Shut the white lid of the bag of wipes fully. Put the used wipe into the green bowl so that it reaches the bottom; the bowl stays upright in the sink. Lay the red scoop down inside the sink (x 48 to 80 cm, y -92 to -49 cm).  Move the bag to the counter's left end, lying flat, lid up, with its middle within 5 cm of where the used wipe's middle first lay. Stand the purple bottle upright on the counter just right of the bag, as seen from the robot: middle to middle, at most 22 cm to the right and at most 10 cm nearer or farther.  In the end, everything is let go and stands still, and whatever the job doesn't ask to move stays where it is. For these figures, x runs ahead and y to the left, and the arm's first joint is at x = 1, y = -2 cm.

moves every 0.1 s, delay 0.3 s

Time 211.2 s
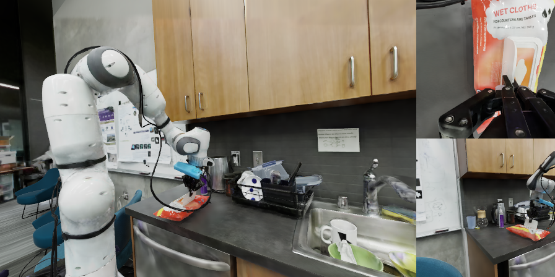C501 R470574464476595519416470546004e422449374

R470501544503501502496
R471501546503501502496
R471500547503501502496
R471500548503501502496
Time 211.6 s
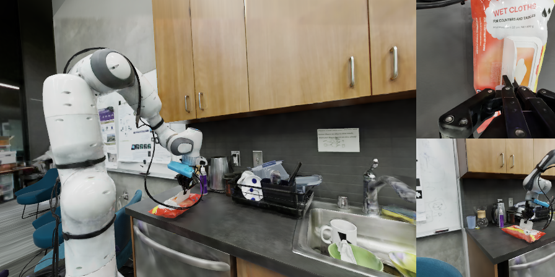C501 R461574471477595519416470546004e421449375

R471500548503501502496
R471501547503501502496
R471501547503501501496
R471501547
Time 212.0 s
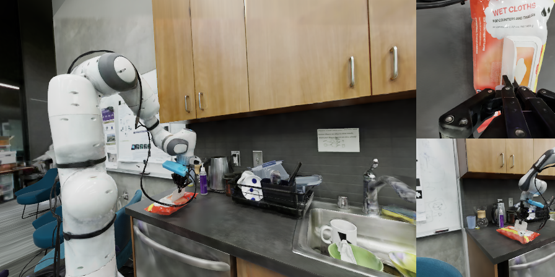C501 R453573480476595519417470546004e422449378

R471501547
R471501546
R478501538
R480502536
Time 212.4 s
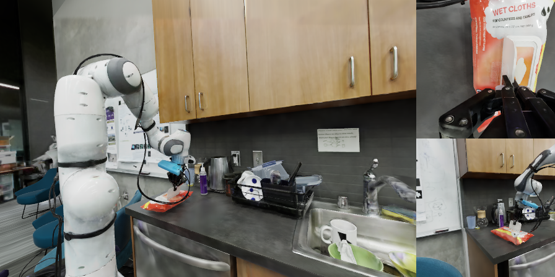C501 R446573487476595520417469546004e423450381

R483502533
R483501532
R484501529
R485501528
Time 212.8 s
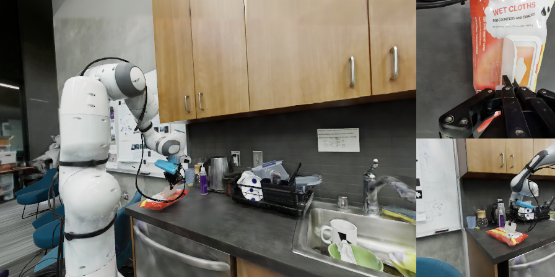C501 R440573494476595520417470546004e425451384

R486501526
R486502526
R486502525
R488505523
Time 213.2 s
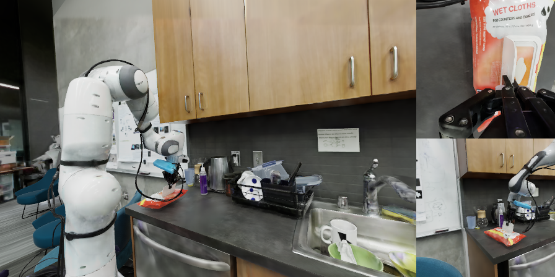C501 R437573498476595520417470547004e426452386

R490508521
R492507518
R492506517
R492505516
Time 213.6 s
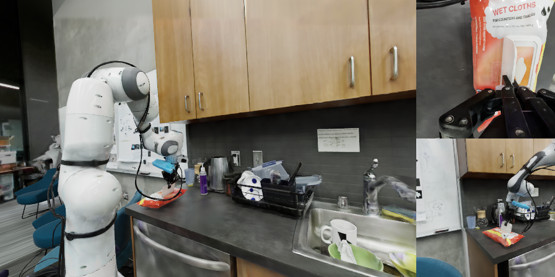C501 R436574500477595521417469547004e426452387

R491504516
R491503516
R491503516
R493503514
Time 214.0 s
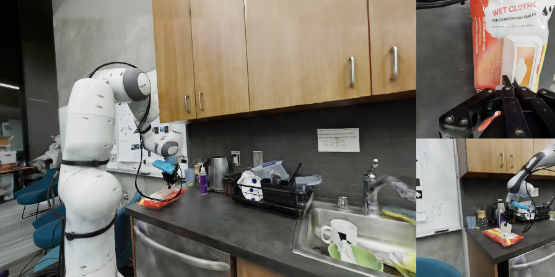C501 R436574500477595521417469547004e427453388

R496503510
R499502505
hold
R502499499
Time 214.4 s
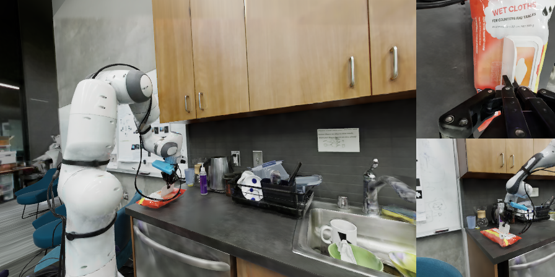C501 R434575503476595522417468546004e428454390

R502498498
R502498498
R502498498
R502498498
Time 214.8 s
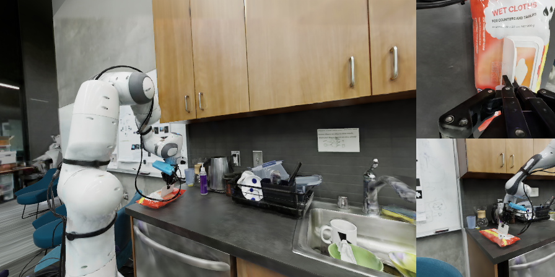C501 R434576504475594522417467546004e429454391

R502498498
R501498498
R501498498
R501498498
R501498498500500500526
R501498498500500500526
R500498498500500500524
R498502496499499501515
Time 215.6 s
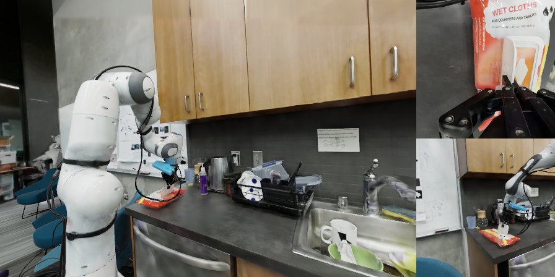C501 R434576504475594522417467546005e428454391

R496505495499499501506
R496506495
R497506496
R497505497
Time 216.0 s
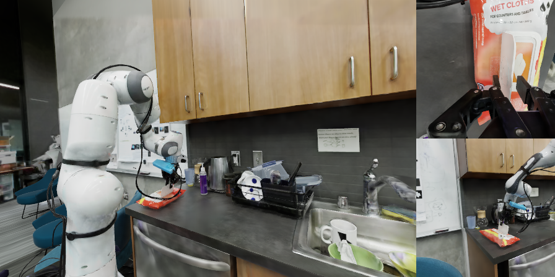C501 R435574505476594523417468546031e428454390

R498503499
R498502500
R499501501
R499501502
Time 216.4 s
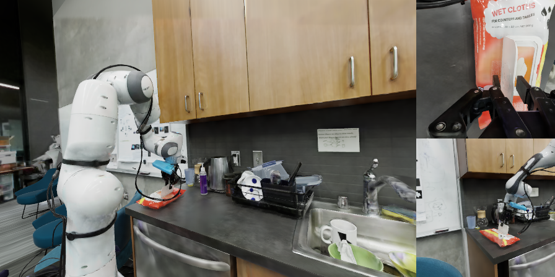C501 R434575504476594522417468546031e428454390

R492495504500499499500
R486489507499499499500
R479487512
R476487516
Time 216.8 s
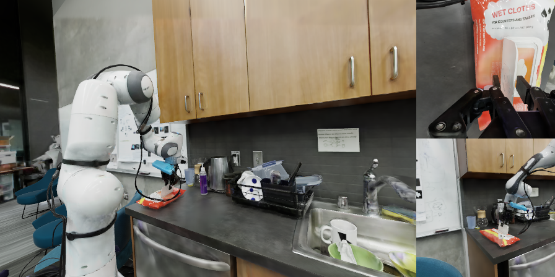C501 R434575503475594522417468546031e428454390

R475493518
R476499518498501497500
R485502515498502498500
R489507515497502495500
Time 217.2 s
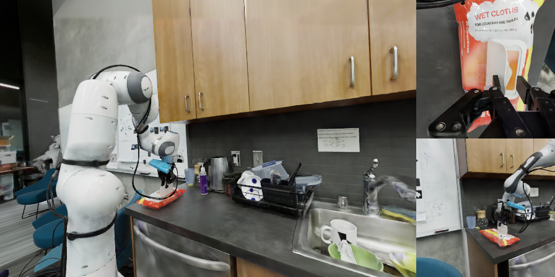C501 R426572506475594522417467544031e427454391

R492510516497503493500
R493510516497503493500
R495511516497503494500
R499510515498503494500
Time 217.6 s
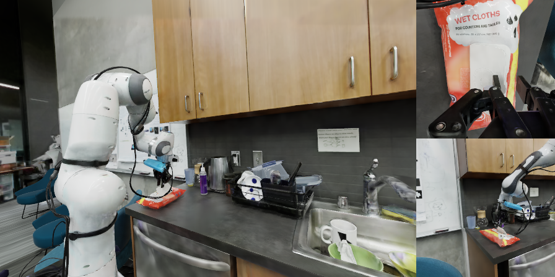C501 R421573508477595519416470545031e426454393

R501510514499503495500
R502508513499502496500
R503508513500502497500
R503508513501502497500
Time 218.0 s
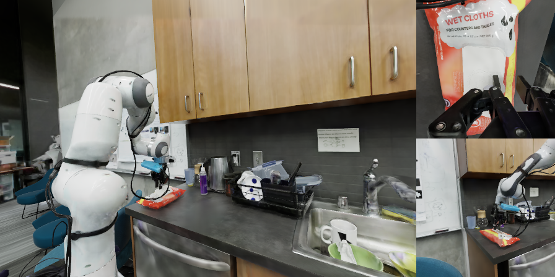C501 R417577510482597516414477546031e427456396

R503508512501502497500
R503506511501502497500
R504504511501503497500
R504503510501503498500
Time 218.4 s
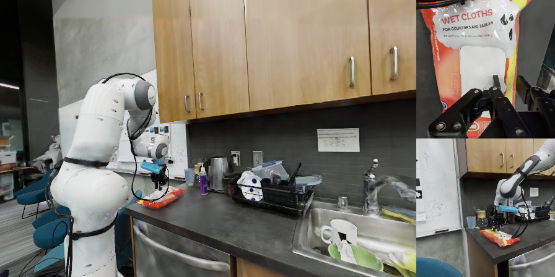C501 R417579510483597515414478546031e427457398

R504503510501502498500
R503503510501502498500
R503503510501502498500
R502503509
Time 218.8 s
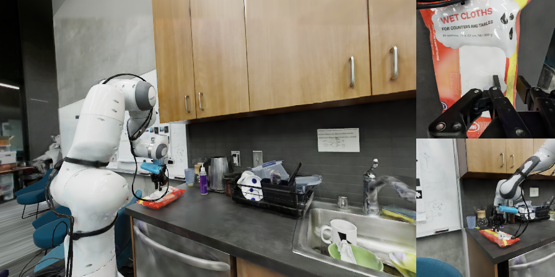C501 R417579511483598515414478547031e427458399

R501503506
R500503503
R499504501
R499504500
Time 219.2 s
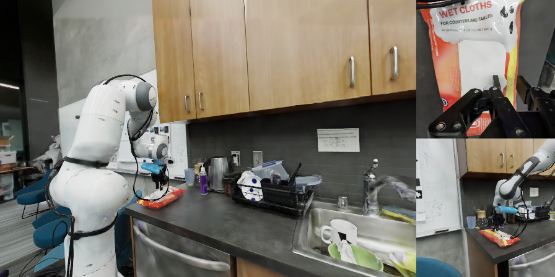C501 R418579513485598515414480548031e427458400

R499504500
R499504500
R499504500
R498504500
R498504499
R498504499
R498504499
R501488497
R503473494
R516460493504501497505
R530450490507502493505
R543455488511503489512
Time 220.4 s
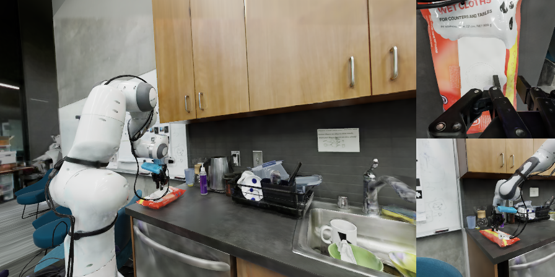C501 R418578514486598516415480548031e427458399

R550465486513504485507
R543479482511503486506
R543487482511504486506
R545488484512505485507
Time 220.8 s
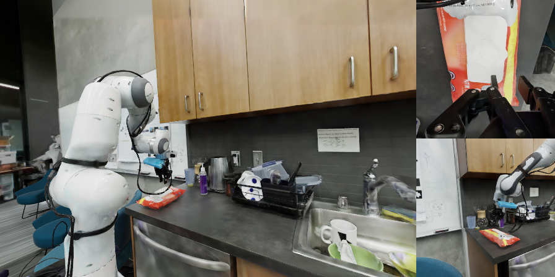C501 R428567517494596527415481548043e425455395

R540488484511505487505
R543487484511505486507
R546485485513505485507
R540485486511505487506
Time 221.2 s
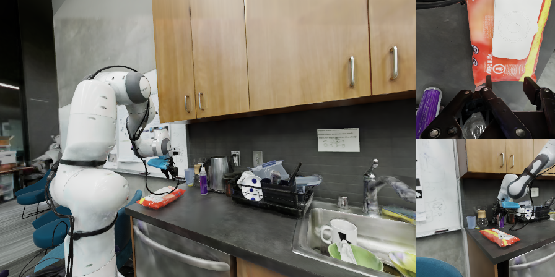C501 R438566517506592537414486549049e425454391

R538485486511505488507
R528486488508504492507
R528485490509504491507
R525485492508504492500
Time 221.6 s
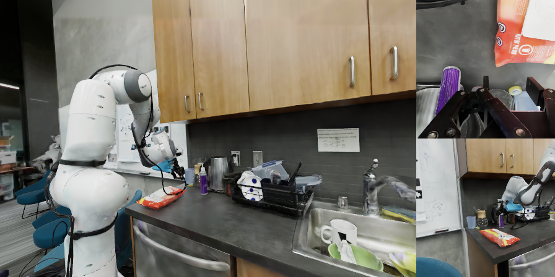C501 R452565517522584549415492551056e427454390

R524484495507504492500
R529483499509505491507
R525483501508504493507
R530483502509504492505
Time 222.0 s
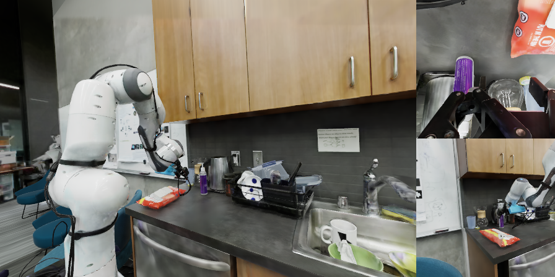C501 R457565515528579554415495553063e428454390

R532484504510504491500
R529485504509504492500
R528485505508505492506
R526484506508505492506
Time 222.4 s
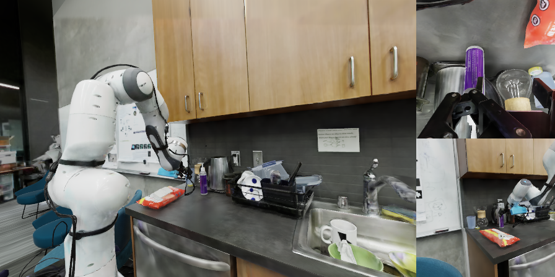C501 R464563514535573559416497554071e429454390

R524484505507504492505
R521484505507504493500
R518484504506503494500
R516484504506503494500
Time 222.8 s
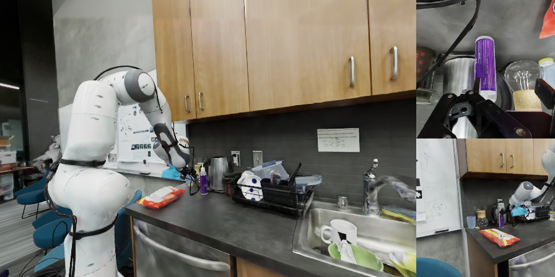C501 R471563515541566563417498556077e430455392

R516483504506503494500
R516483504506503494500
R514484503505502495500
R511485503504502496500
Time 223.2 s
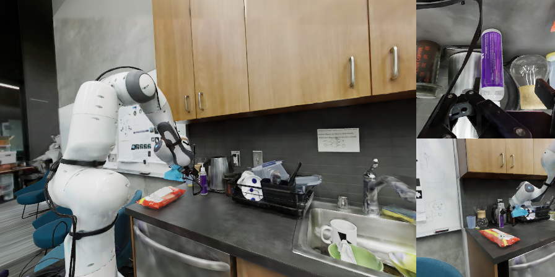C501 R474563515545562564418499558077e431455392

R509485502503502496500
R508485502503502497500
R508485502503502497500
R508485501503502497500
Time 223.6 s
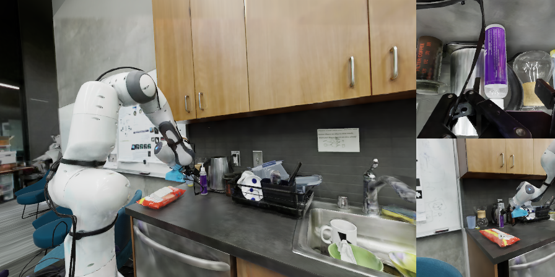C501 R476562516546560565419499558077e431455393

R506487500502501497500
R505489498
R503492497
R501494496
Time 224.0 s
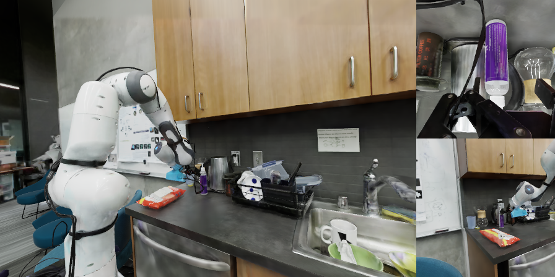C501 R477561517548558566419500559077e431455392

R499497496
R498500496
R498502496
R499503496
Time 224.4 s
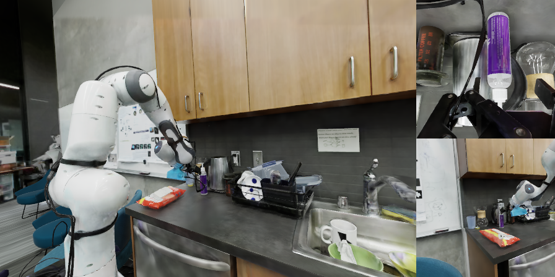C501 R478558517549557566420500559077e431455391

R500502498
hold
hold
hold
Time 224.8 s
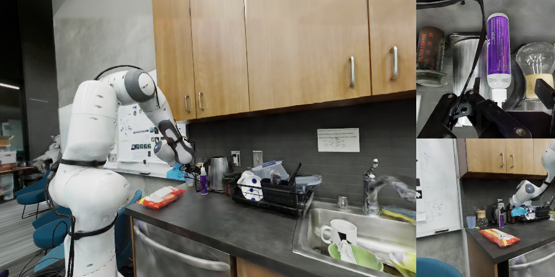C501 R478558516549557566420500559077e430454391

hold
R507507507
R514514513
R519521522
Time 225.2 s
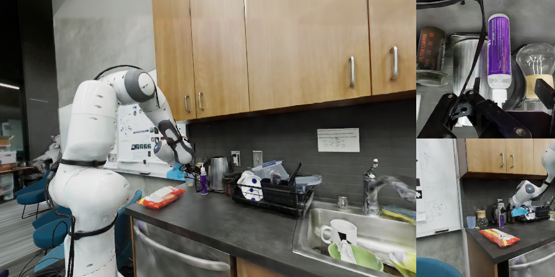C501 R478559516549557566419501559077e430455391

R522527530
R517525530
R514525531501500503500
R512522530502500503500
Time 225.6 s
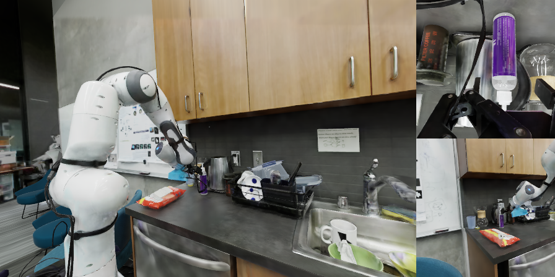C501 R481560517550556565420503559077e432456393

R512520529502500503500
R509516524502500503500
R508515522502500503500
R507513520502500503500
